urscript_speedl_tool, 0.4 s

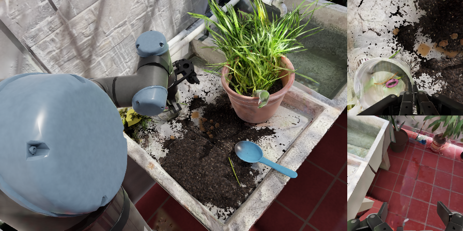R 459 340 94, 23 88 41, 89 -2 -45, 88. L -160 682 541, -7 99 14, 47 15 -87, 5. Camera 753, -18 79 59, 98 22 0

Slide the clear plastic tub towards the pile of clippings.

speedl(in_tool([0.000, 0.000, 0.000, 0.00, 0.00, 0.00]), a=5) # right
rq_move(0) # right
speedl(in_tool([-0.041, -0.039, 0.006, 0.01, 0.00, 0.00]), a=5) # left
rq_move(255) # left
